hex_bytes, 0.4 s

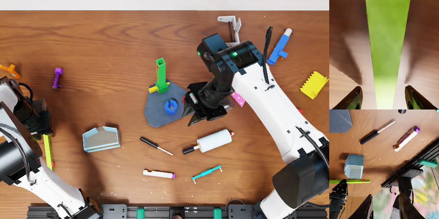R 62 695 220, -47 84 -28, 44 -6 -90, 23. L -396 889 224, 8 97 -21, 97 -2 25, 40. Camera 909, 0 94 33, 100 0 0

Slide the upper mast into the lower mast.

800800800800800800C107F47FF7DC7FF81B80DFFF
